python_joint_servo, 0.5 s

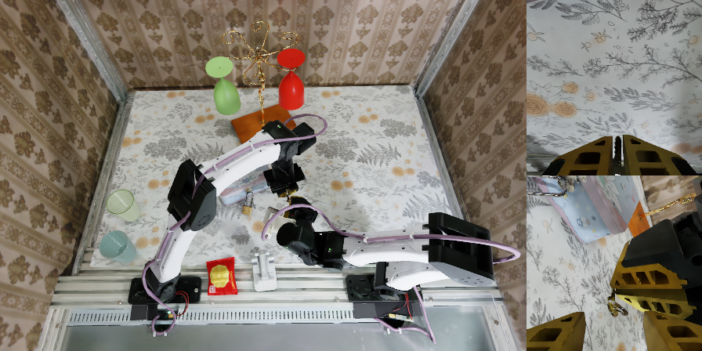R joints 74 76 28 6 52 -32, 205 -53 112, 88 23 -41, 46 -28 84, 36. L joints -53 126 115 -78 10 -66, 253 -43 99, -13 -12 -98, 28 -96 8, 4. Camera -165 6 938, 49 2 -87, -1 -100 -3
right.servo_j([1.284, 1.321, 0.492, 0.107, 0.912, -0.552])
right.gripper.move(0.036)
left.servo_j([-0.921, 2.195, 2.003, -1.363, 0.179, -1.144])
left.gripper.move(0.004)

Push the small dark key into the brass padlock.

right.servo_j([1.239, 1.362, 0.484, 0.176, 0.879, -1.050])
right.gripper.move(0.030)
left.gripper.move(0.000)
